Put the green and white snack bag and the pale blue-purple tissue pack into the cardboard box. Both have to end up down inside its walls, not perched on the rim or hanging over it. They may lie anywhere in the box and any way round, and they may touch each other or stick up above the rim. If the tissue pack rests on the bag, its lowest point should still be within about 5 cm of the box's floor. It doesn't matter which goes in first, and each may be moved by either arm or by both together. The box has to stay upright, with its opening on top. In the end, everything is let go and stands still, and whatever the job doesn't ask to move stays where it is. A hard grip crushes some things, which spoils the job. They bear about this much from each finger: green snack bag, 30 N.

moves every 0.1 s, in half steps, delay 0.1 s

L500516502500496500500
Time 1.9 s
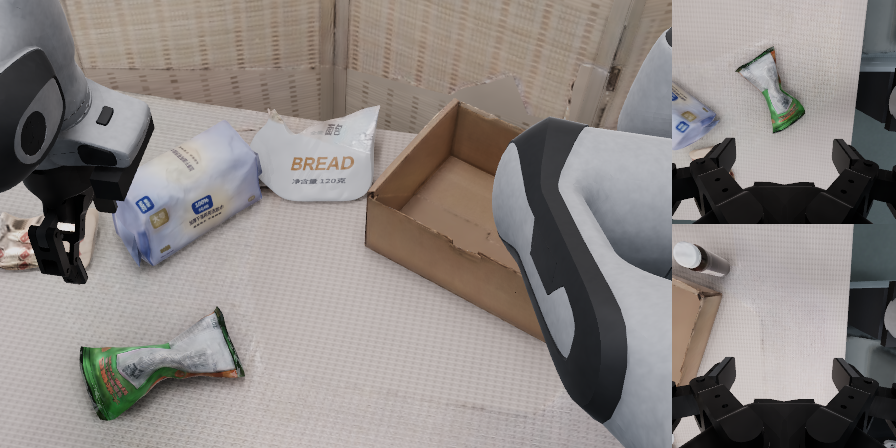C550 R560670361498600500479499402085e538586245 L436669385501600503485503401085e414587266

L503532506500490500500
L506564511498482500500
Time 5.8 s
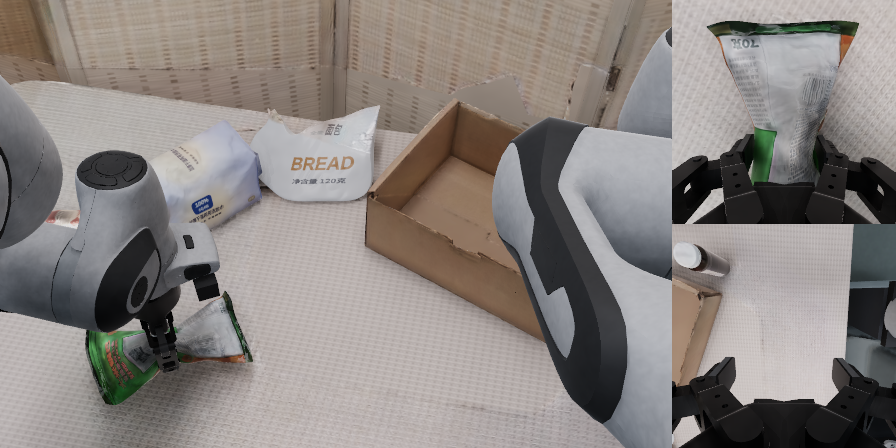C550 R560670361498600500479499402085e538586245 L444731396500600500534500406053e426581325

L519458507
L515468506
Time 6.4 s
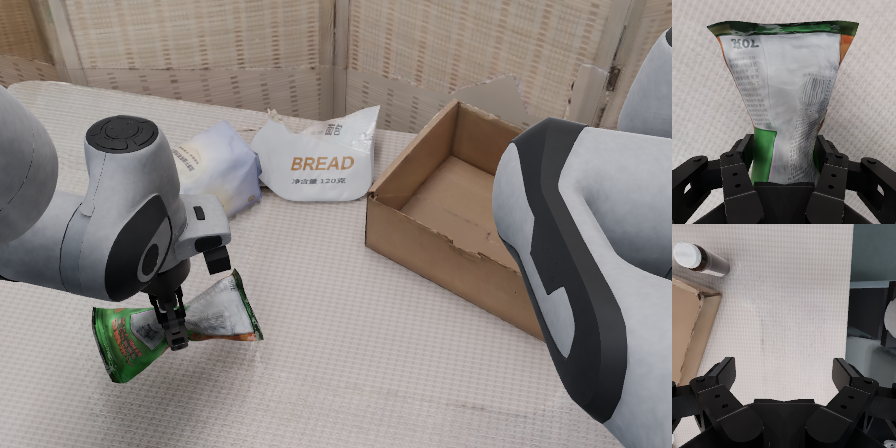C550 R560670361498600500479499402085e538586245 L447725397500600499534499406053e426580320

hold
hold
L515496508502502500500
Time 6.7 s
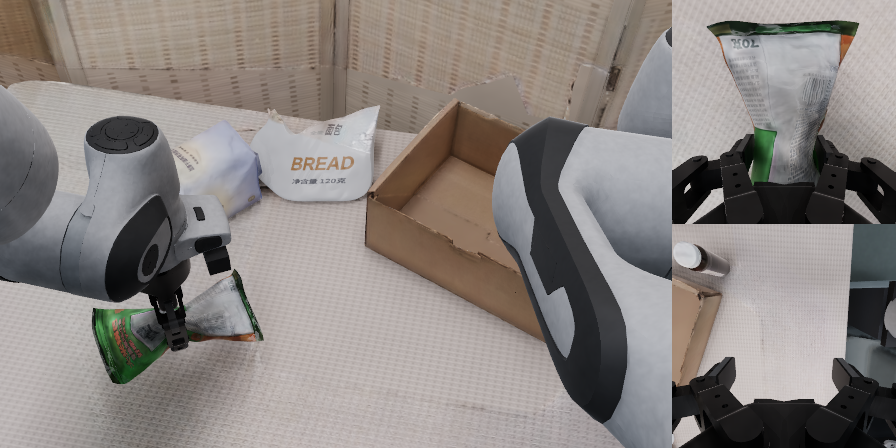C550 R560670361498600500479499402085e538586245 L447725397500600500533500406053e426580320

L526492514504506499500
L555482528506512499500
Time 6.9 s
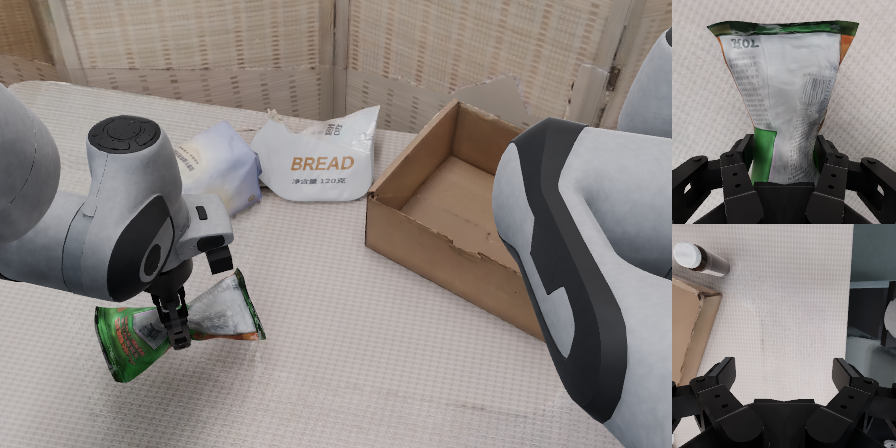C550 R560670361498600500479499402085e538586245 L451724399501600502530501405053e427580320

L570478536506516499500
L592472547508522499500
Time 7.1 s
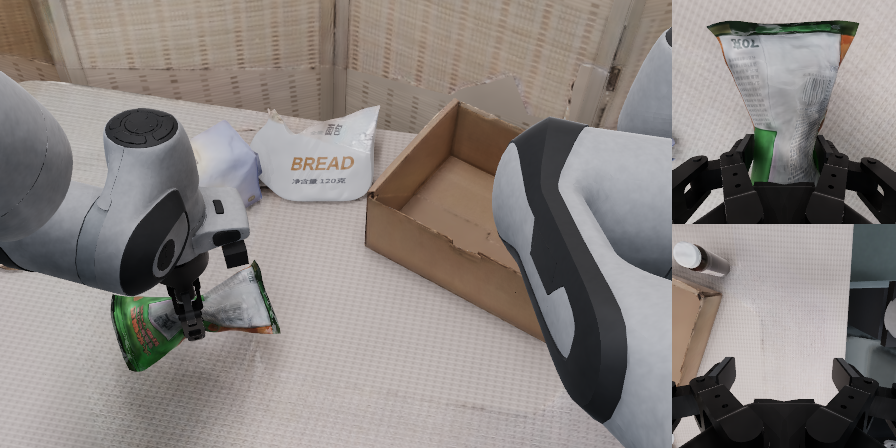C550 R560670361498600500479499402085e538586245 L457722402501600504526503403053e428580321

L599468552508524499500
L603466556510524499500
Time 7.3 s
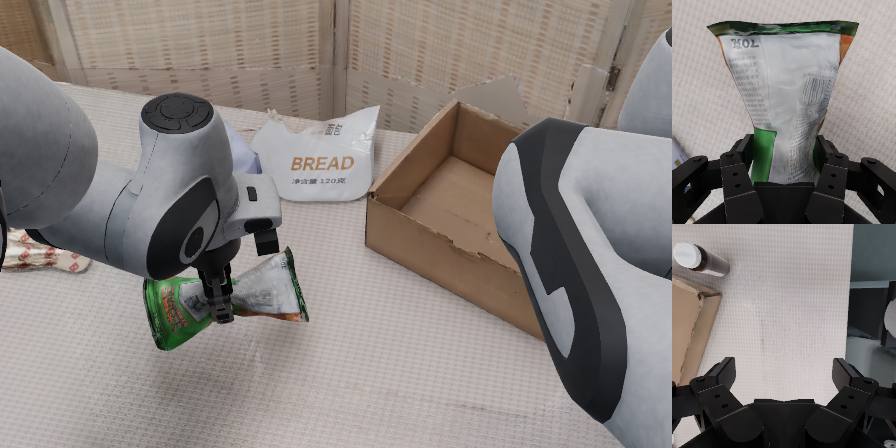C550 R560670361498600500479499402085e538586245 L467719407503600507516507402053e430581323

L603466556508524499500
L603468554510524499500
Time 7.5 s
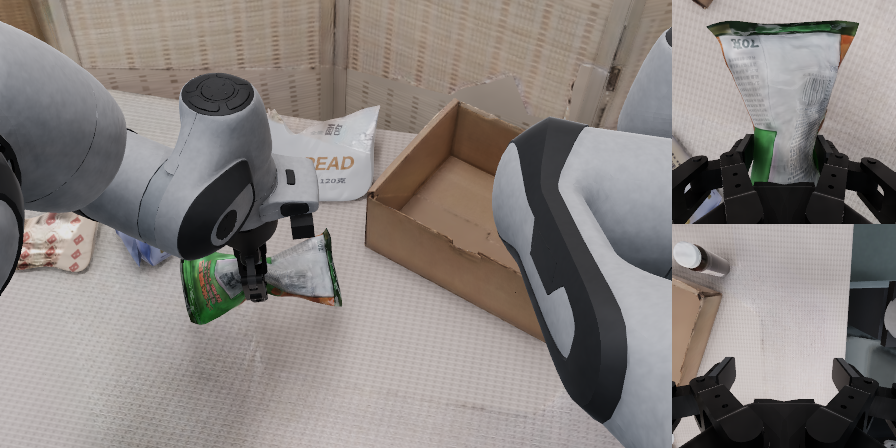C550 R560670361498600500479499402085e538586245 L481714414505599511505511401053e432583327

L603468556510524501500
L603470556510524501500
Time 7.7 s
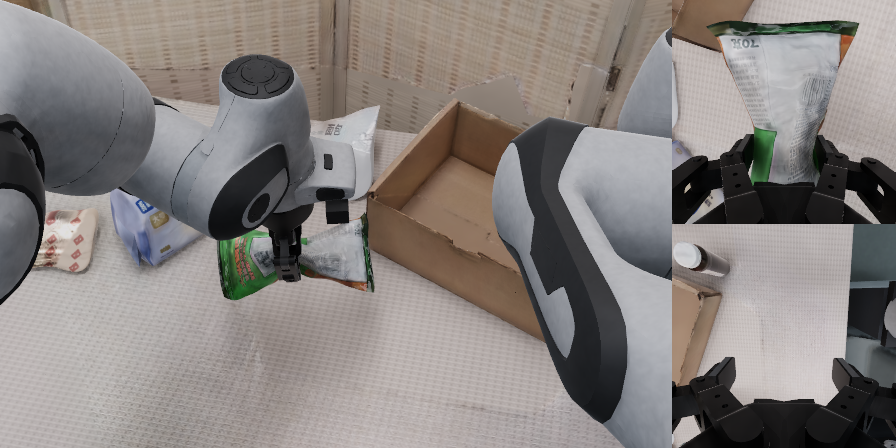C550 R560670361498600500479499402085e538586245 L490711418506599514498515401053e434584330

L603472556508522501500
L603478558508524499500
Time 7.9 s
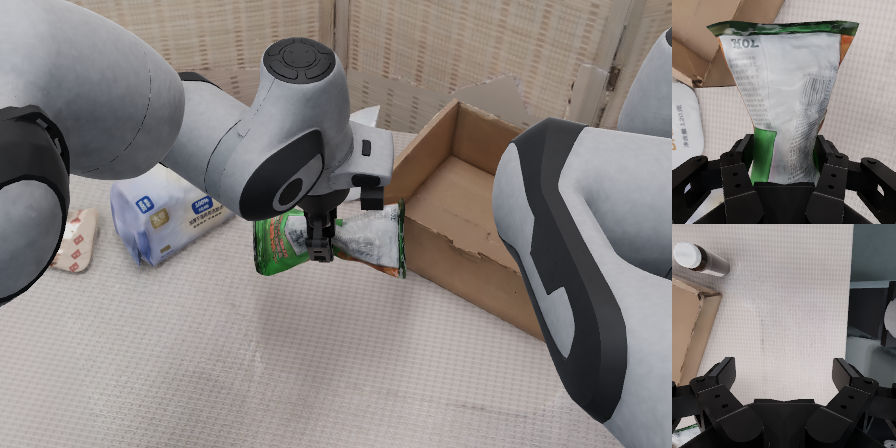C550 R560670361498600500479499402085e538586245 L504708425508598518487519403053e438587336

L603480558510524499500
L608486559510524499500
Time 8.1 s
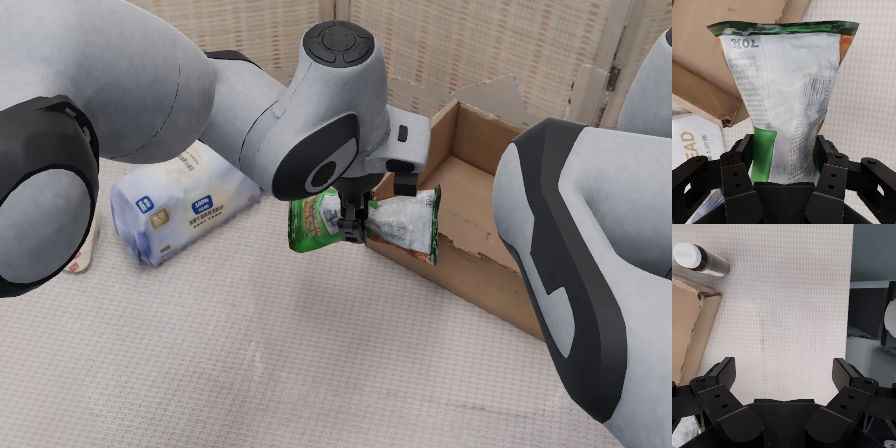C550 R560670361498600500479499402085e538586245 L515706431511597521478523405053e441590341

L608488559510524501500
L610494559510526501500
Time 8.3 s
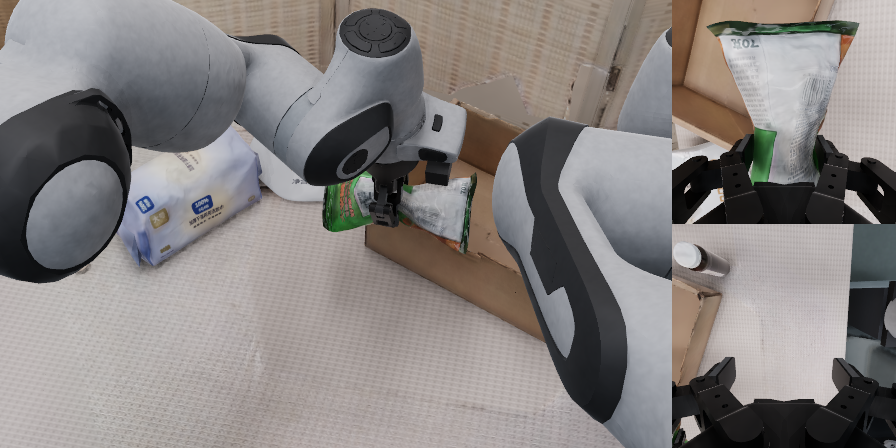C550 R560670361498600500479499402085e538586245 L524705435513597522472525407053e444594345

L608496561510526501500
L608502559510524499500
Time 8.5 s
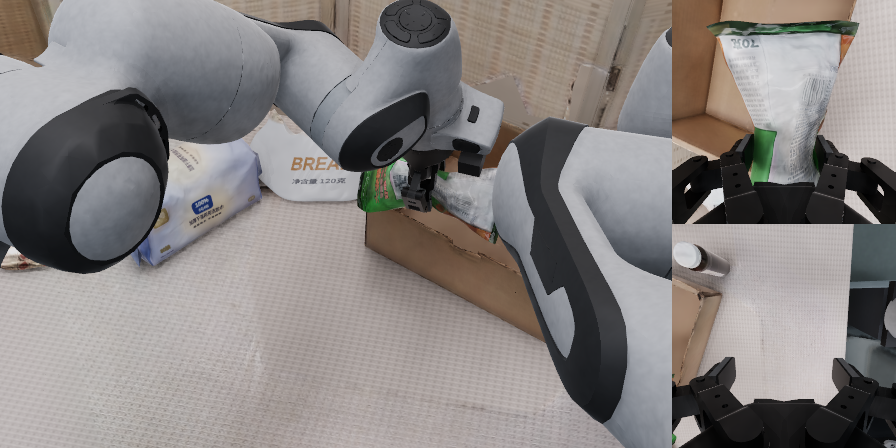C550 R560670361498600500479499402085e538586245 L535705441516596525463529412053e449600350

L608504561510524499500
L606514560512526498500
